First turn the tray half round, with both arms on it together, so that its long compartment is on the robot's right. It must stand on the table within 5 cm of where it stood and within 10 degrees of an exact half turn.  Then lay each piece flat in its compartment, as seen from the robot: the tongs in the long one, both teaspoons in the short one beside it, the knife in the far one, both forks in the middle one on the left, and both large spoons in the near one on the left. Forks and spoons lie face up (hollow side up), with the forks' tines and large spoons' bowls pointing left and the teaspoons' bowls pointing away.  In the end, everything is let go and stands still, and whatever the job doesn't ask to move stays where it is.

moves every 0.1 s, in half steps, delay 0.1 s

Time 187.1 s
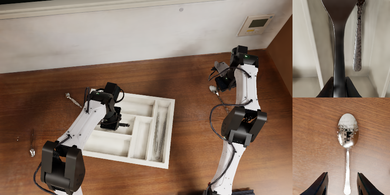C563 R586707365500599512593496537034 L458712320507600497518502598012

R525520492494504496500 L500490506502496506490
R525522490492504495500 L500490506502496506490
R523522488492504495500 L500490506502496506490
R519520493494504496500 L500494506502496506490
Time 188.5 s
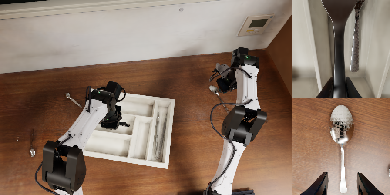C563 R589710364502600509593495535034 L458711321503600498515502599012

hold
hold
R500522496 L500524496500502500507
R500544494496498502500 L500546494
R501566488490498503500 L499568488
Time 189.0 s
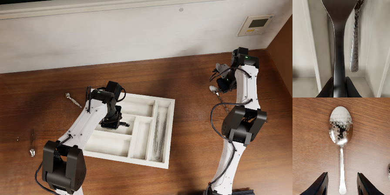C563 R589712364502600508593495535034 L458711321504600499515500599013

R503564492490498503500 L495576480494500502500
R501570492488496503500 L495570480492500501500
R499572488488496503500 L495560482494500502500
R499560492490498503500 L497550484
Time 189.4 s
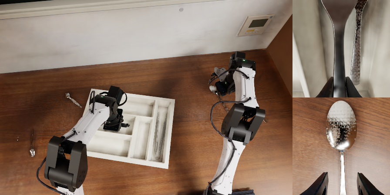C563 R590720364501600505593497536034 L459721321504600499515500599013

R499546492492498503500 L495544482
R499540492494498502500 L495538482
R498532496 L497536484
R498530494496498502500 L497534488
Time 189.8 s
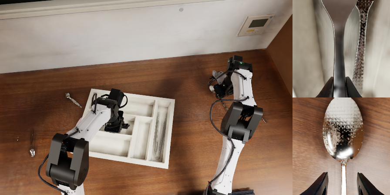C563 R590725363501600502593498536034 L459725321504600499515500599013

R497532490492498503500 L497532488
R496534494492498503500 L497526486
R500532500494498502500 L495520486
R500518502498498500495 L495518484
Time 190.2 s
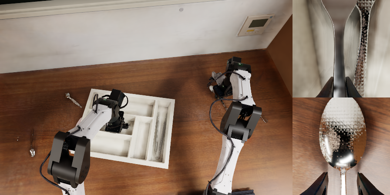C563 R590729363500600500593500536034 L459727322504600499515500599013

R500508502500498500495 L495518484
R500508500500498500494 L495518486
R498508500498498502494 L495518484
R498508498498498502494 L497514486
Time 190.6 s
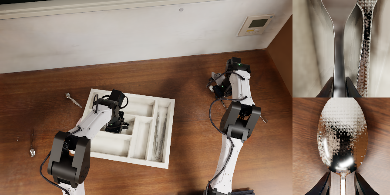C563 R590730364500600500593500536026 L459728321504600499515501599013

R500508500500498500494 L497508492
R500508498500498500494 L498506494
R498508494498500502494 L498506494
R498508494496500502494 L498506494
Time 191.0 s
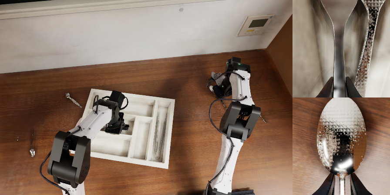C563 R590730364500600500593500537017 L459729321503600498515501599013

R498508494498500500494 L498506494
R500508496498500500495 L498506494
R498506494498500500495 L498506494
R500506496498500500495 L498506494
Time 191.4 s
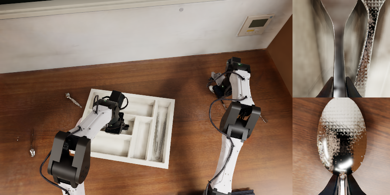C563 R590730364499600500593500537010 L459729321503600498515501599013

R498506494498500500495 L498506494
R500506496498500500495 L498506494
R500508494498500500507 L498506494498500500514
R500506496 L498506494498500500511
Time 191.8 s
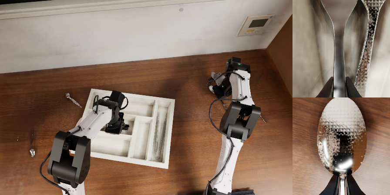C563 R590730364499600500593500537010 L459729321503600499515501599015

R500508494 L499506490496500500505
R500506496 L497506486
R498508494 L497506486
R500506496 L497506486
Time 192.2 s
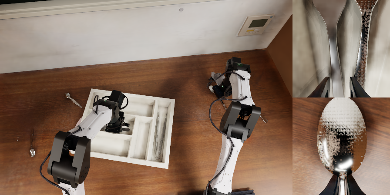C563 R590730364499600501593500537010 L459729322504600501515499599024

R500506494 L497506486
R500506496 L497506486
R500506496 L497506486
R498506496 L499506486
R498506496 L499506486
R500506496 L497506486
R500506496 L497506486
R500506496 L497506486
R500506496 L497506486
R500506496 L497506486
R500506496 L497506486
R500506496 L497506486
R500506496 L499506486
R502488504502500498490 L499492490492500499500
R505470514506500496490 L500478494490500499500
R487450507506500496491 L500442496490500499500
R470430502508500497491 L505406516
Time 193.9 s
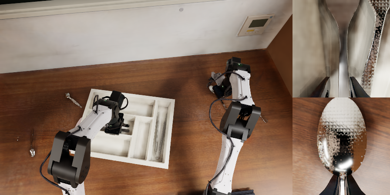C563 R590730364499600500593500537010 L458728319502600495515505599023

R448416494508500497491 L512402523513506487500
R433402487510502497491 L520410529526510476500
R418392494516504499491 L526410524532516468500
R416386500522508504491 L531412516535520464500
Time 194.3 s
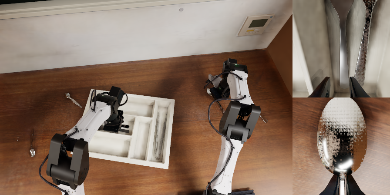C563 R584728358499600495593503537009 L459720319505600495518504598023

R418386500527518512491 L527420510531520464500
R418392500531528522491 L526428506529522464500
R410396498532532534491 L528432504529522464500
R404400497531534542491 L528430504529522464500
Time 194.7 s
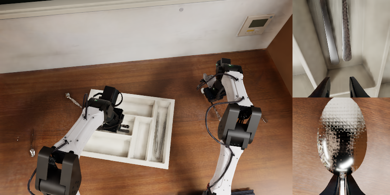C563 R573720354495600500595505531009 L463713320521597508526487596023

R402402495529534548491 L530428504529522464500
R400404495527532550491 L530428504531522464500
R402404497522530554491 L528430502531524464524
R402404497522528556491 L528430500531524464524
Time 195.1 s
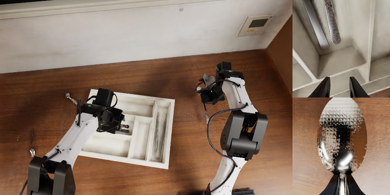C563 R563715350478597511597521515009 L467708321537591516531472591029

R404406497520526558491 L528430500531524464512
R406404494518524559491 L530428500531524464500
R406404494516520561491 L530426500533524464500
R406402494514518563491 L530426498533524462500
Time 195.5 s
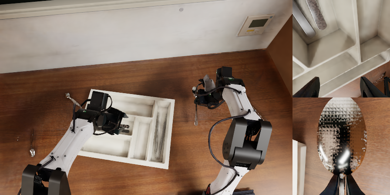C563 R552711348458588520590543502009 L471704321553582522533456584047

R406402492512516563491 L530426496533524462500
R406402490510512565491 L530426496531524464500
R407400486508510565492 L530426494531524464500
R409400484506506565491 L528426494533524464500
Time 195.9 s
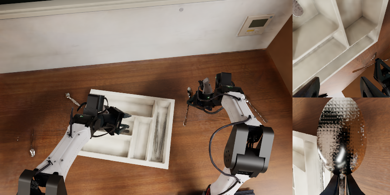C563 R542708345439574526576565494009 L476699321567570526532441574047

R409398480501504566492 L529424492533524462500
R409398478499502566492 L529424492533524462500
R408396474497498566492 L529424490531524464500
R408396470493496566492 L529424486531524464500
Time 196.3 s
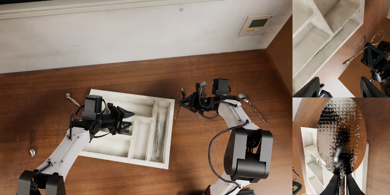C563 R531703343422556530555583490009 L480695322580554527528427563047

R406394465489492565492 L529422486531524464500
R407396459483488565492 L529424484529524464500
R407400456480484563492 L529426482527524464500
R411404452474482558492 L531432480523526463500
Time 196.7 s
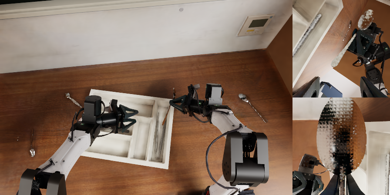C563 R519697341410532530530595491009 L485688322589536527521414547047

R416412446466480552492 L536440478518526465500
R419420446463480546492 L540450479514526467500
R421428448461480537492 L538470477504524474500
R427444455458480531492 L530484476493520481500
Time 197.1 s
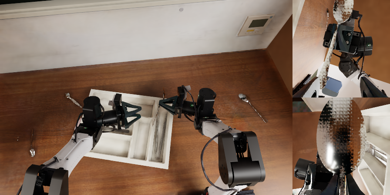C563 R506687336403509524507599491009 L490680323596516523509404528047

R440464466460482523492 L519488481493516487500
R463476479467486514492 L513486485495512492500
R479480489478492506492 L507486488496508496500
R486474493492494503492 L505486490498508496500
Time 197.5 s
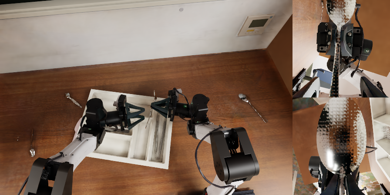C563 R499684332402501518497597475009 L492680321598510518505405530047

R486474493500494504492 L505486492502506496500
R486472493502494502492 L519486491502506496500
R486472493504494502492 L529490492
R488474495506494502492 L532494494
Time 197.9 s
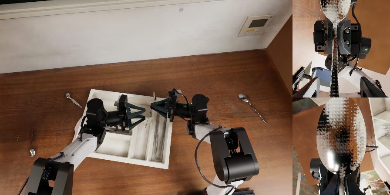C563 R498685331402502517496595471009 L494678320598509516504405530047

R494470498508496503492 L522498502
R496472500510496503492 L515496509
R498474502510498503492 L513496511
R498476502508498501492 L515494511
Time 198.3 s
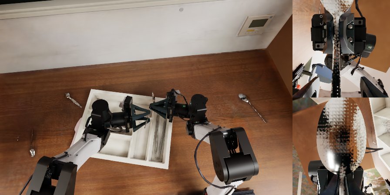C563 R497684331401501516496595470009 L498679318599509514504405531047

R500484500 L517492511
R500492500 L511492511
L509490513504496500500
R500504500 L509488513504496500500
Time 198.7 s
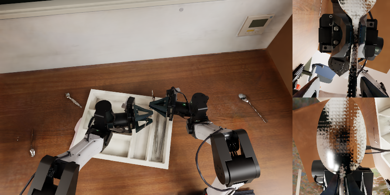C563 R497681331401500515496596473009 L501679318599509513504405532047

R500504502 L509488513506496500500
R500504502 L505488514506496500500
L503488516506496500460
L501486516506496500460
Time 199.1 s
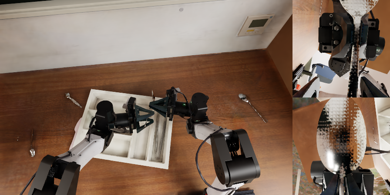C563 R497681331401500515496596473009 L501680318599509513505405532036

L501486514506496500476
L499498510500496500489
L499496508500496500489
L499498508500498500489
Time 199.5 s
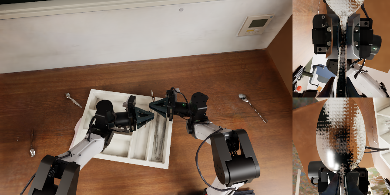C563 R497681331401501514497596472008 L502678319599509514504404529012

L499498508
L500498506
L500500506
L500500506
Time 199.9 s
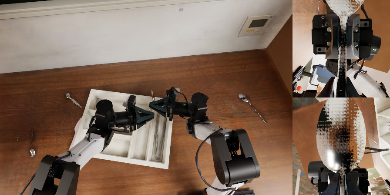C563 R497681331401501515496596473007 L502678319599508514504404529012

L500500504
L500500504
L500500504
L500500504
hold
R500502498500500500520
R500502498500498500520
R500502498500498500515
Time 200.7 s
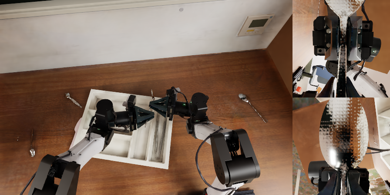C563 R497681331401500516496596474019 L502679320598509515504405530012

R500506496 L500488494
R500506496 L501486492
R500506498 L501488492
R522506496 L489486491
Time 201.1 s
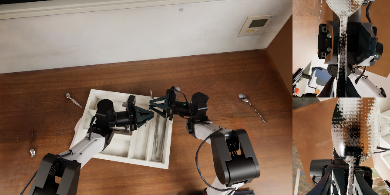C563 R497680331401500515496597474027 L502680321598510517504405532012

R545506493 L477486488
R567510495502504494500 L463494483502500502490
R582514496507508488500 L449500478499496508490
R581508492519508485500 L450504472499492514490
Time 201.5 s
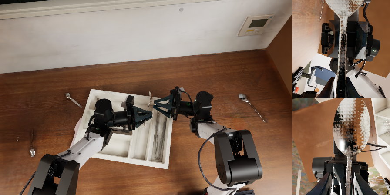C563 R503682332401503516498595469027 L499680320598512517505406535012

R573498491535504484500 L454504473501490520490
R566492497543502483500 L460506475502488522490
R562486506549502481500 L461506485506484524490
R563482510558502480500 L461508489506482526490
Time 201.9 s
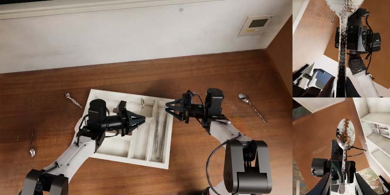C563 R515686330403511519504593464027 L492683316595524520513412545012

R565484513558502476500 L461510491504480528490
R573490515560504472500 L462510495504480528490
R579500519560504466500 L462508497502480528490
R585516522553504460500 L462506499502480530490
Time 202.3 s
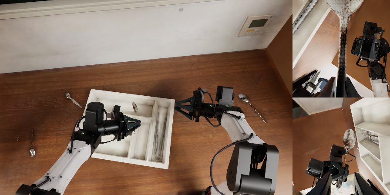C563 R526684331405518524512596476027 L487687313588539526521417552012

R587528524547504455500 L462502501502480530490
R589532524546502449508 L464496506504480530490
R589534520538502448508 L465492508504480528490
R591536518532500446500 L468494506502480528490
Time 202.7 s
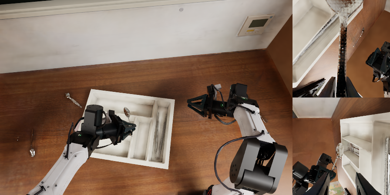C563 R539685335410531532531595494032 L482691311578555530528426561012

R591540516526500446500 L468496506500480530490
R593542514522498443500 L470496502498480530490
R591542512516498443500 L472494502498480528490
R593542512512496443500 L470494502498478528490
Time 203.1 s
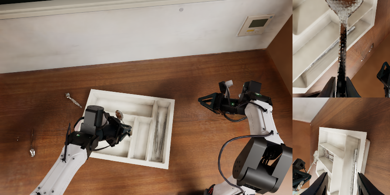C563 R553688338421548538554584506034 L477694310565568533533435568012

R594542510510496445500 L470496502496478528490
R596542509506494444500 L468498502496478528490
R594542504504494444500 L468498502496478528490
R596542505500492444500 L468498500494476530490
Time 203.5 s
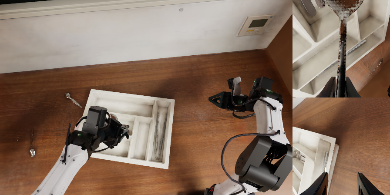C563 R566690341436565542575565513034 L473696309551579533536445575012

R596542505498490444500 L468500500494476530490
R600542505496488446500 L468502502494476530490
R600544501494486447500 L466508502492476530490
R602544501492486447500 L466512500490476529490
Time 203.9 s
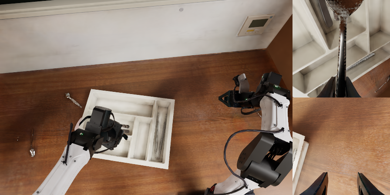C563 R580693344454579541589542518034 L469697307536587532536455582011

R600542499491484449500 L466518500490476531490
R600540499489482451500 L464520500488476531490
R600540497487482453500 L464518500490474531490
R600542497485482457500 L462518499490474531490
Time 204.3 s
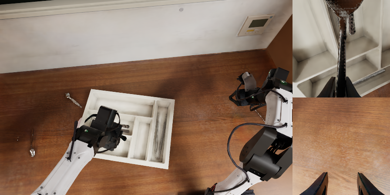C563 R594697347472588538595519525034 L464700306520594528533467588011

R599542495483482459500 L464518498490474531490
R599542495483480461500 L462520497490476531490
R599542495483480463500 L462520497490476531490
R571534489486486475500 L472512500494482524490
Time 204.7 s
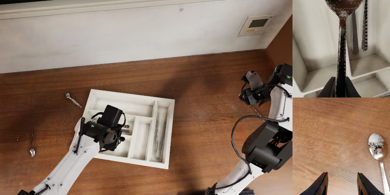C563 R608700350487594533594501534034 L460704304503598521528479594011

R565534488485486479500 L474512500496484522490
R561532490485488481500 L474512498494484522490
R563534492487488483500 L474514496494486522490
R547532485487492487500 L480510499497488518490
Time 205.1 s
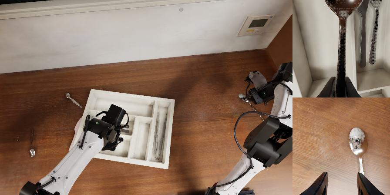C563 R617702351496596529591492541034 L457706303492598517522485596011

R539532483487494491500 L484508499497490516490
R535530486489494491500 L484508499497492516490
R535530488488494493500 L486510499497492514490
R533532484488496493500 L486510499497494514490
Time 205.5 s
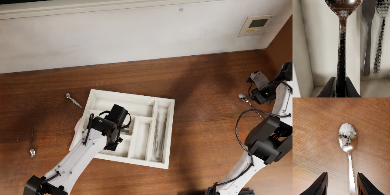C563 R622704352500596527589488545034 L455708303486598514519489598011

R531532484488498495500 L488508499497494512490
R529530484488498495500 L488506499497494512490
R529530484488498495500 L488506499497494512490
R527530482488498495500 L488506499497494512490
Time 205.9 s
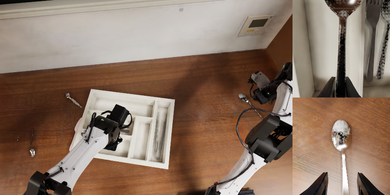C563 R625706352502596526587485547034 L454710303482598511516491598011

R521528481490500497500 L490504499499496510490
R517526481490500499500 L492502499499498510490
R513524481490502501500 L492500499499500508490
R513524483490502499500 L494500500499500508490
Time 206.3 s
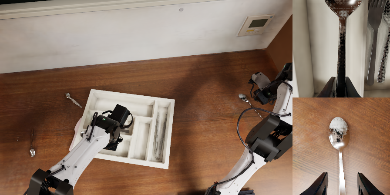C563 R626706352503597526586484548034 L454710303480598510515492599011

R513524483490502499500 L492500499500500506490
R511524481490502501500 L494500500
R511520485492502501500
R509510491
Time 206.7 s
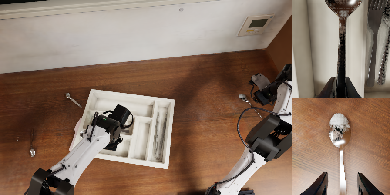C563 R627709351503597523586486549034 L453710303478597510515493599011

R504502498
hold
hold
hold
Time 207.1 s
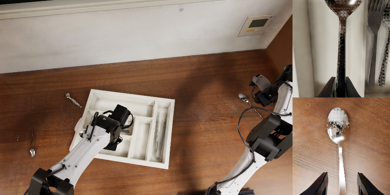C563 R628709350503598521587486548034 L452710303478597510515493599011

hold
R496524500500496500500 L498524498502498500507
R494546502 L496546498
R492570497498494502500 L492568493
R488574495496494504500 L485576483494500504500
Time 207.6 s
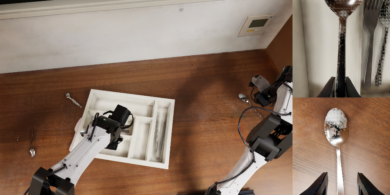C563 R629713351504597523586485549034 L453713304479597513515490598012

R488568497498494504500 L483568483494500504500
R488564497496496504500 L483558485496500504500
R486558495496496506500 L485550485
R486550497496496506500 L485544485494500504500
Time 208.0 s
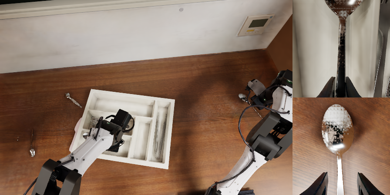C563 R629721352504597523585484551034 L453722304478597513515490598012

R484542495496498504500 L485536485494500504500
R484538497 L485532489
R486536495 L485530491
R488534495 L485530491
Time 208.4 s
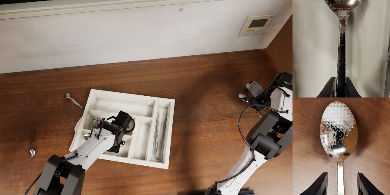C563 R629725352504597523585485551034 L453726304478597513515491598012

R488536495496498506500 L485524489
R488536499496498506500 L483520487
R490530501 L485516487
R490518503500498502495 L485516487
